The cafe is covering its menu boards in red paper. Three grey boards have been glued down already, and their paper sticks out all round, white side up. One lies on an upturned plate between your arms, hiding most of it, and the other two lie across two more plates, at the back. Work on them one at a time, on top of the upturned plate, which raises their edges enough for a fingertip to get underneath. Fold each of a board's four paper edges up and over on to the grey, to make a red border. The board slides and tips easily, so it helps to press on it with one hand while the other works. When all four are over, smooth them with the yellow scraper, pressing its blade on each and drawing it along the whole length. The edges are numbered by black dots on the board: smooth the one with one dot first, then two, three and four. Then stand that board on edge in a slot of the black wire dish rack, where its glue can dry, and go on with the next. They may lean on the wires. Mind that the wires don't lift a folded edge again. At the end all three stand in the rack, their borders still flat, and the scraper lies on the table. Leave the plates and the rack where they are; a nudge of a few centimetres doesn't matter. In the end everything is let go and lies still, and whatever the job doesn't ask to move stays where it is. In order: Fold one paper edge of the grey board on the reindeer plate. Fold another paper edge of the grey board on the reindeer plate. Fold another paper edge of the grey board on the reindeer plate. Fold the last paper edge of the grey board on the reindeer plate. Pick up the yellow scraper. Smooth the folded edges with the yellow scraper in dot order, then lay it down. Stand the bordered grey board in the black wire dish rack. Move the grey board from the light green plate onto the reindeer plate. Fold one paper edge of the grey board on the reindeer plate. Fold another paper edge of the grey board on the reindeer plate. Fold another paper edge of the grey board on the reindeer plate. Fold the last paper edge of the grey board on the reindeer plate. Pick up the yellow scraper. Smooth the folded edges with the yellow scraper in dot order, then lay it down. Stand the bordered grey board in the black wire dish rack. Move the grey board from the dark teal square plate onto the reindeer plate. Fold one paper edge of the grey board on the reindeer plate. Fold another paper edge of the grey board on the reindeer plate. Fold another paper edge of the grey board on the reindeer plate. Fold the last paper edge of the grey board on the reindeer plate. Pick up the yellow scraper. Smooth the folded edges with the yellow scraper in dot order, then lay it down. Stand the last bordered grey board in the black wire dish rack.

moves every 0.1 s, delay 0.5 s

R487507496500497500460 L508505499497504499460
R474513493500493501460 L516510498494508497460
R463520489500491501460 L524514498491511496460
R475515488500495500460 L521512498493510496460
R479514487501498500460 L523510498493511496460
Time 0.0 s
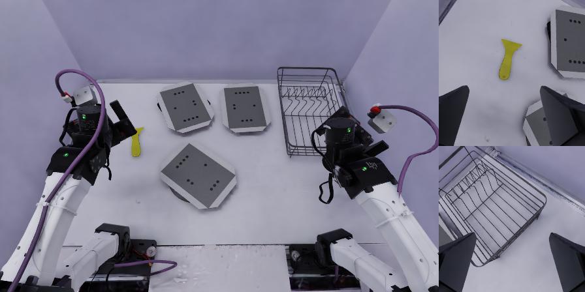C558 R594652359558535573570524433090 L424655363470550581589483543089

R479515487502498500470 L524507498494511495470
R472519485502496500491 L528509498492513495491
R479515487 L523506499494510495500
R481513488502499500500 L523504499494510495500
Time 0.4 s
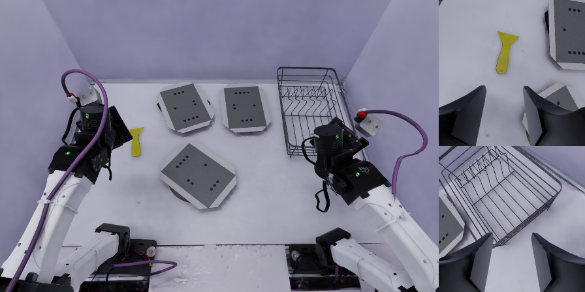C558 R584656358549537579577524441039 L427659363476555580591484539038

R480515489502499499500 L524502499494511495500
R473519487501497499500 L528503500493513494500
R481516489 L523501500495511495500
R482515490502499498500 L524502500495511495500
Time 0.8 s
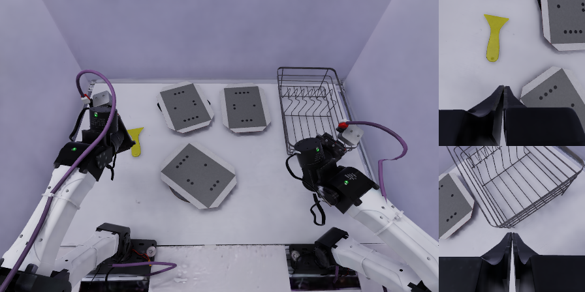C558 R572662354538538584583526451000 L435665362487564575594484530000

R481515489503498498500 L525502499495512495500
R474516487504496499500 L529504499494514494500
R481513490503497499500 L523501500495511495500
R482513492504498499500 L524501500495512495500
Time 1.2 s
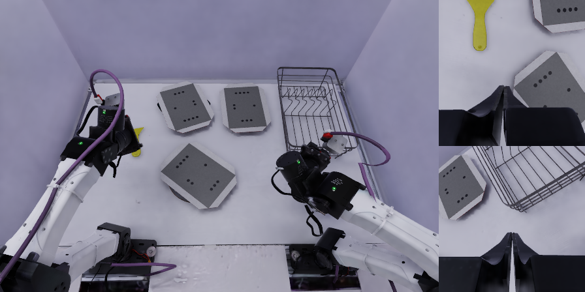C558 R561667350530539587586527458000 L441669361497571570596482523000

R480513492504498499500 L526500500495513495500
R472515490504495498500 L530503500494515494500
R479512492504496498500 L524501500495512495500
R479510494505497500500 L524501499495512495500
